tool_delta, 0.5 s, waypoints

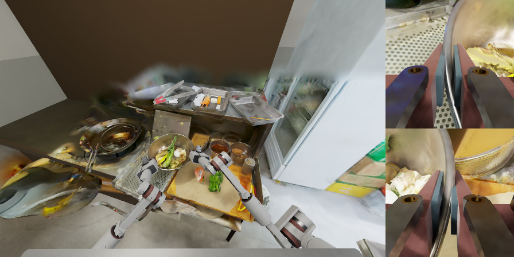R -3 613 549, -23 56 80, 95 30 6, 6. L -243 608 480, -23 55 80, 84 -30 45, 6. Base. Head 0 38. Camera 787, 0 62 78, 100 0 0

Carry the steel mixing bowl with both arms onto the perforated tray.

R480442551518493487494 L496438510517506487494 B500500500 E500499
